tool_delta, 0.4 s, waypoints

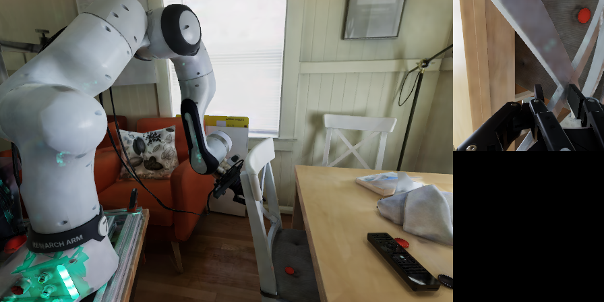R 129 461 782, 76 62 -17, -61 78 10, 33. Camera 419, 0 31 95, 100 1 0

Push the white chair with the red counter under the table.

R510480527502502499499
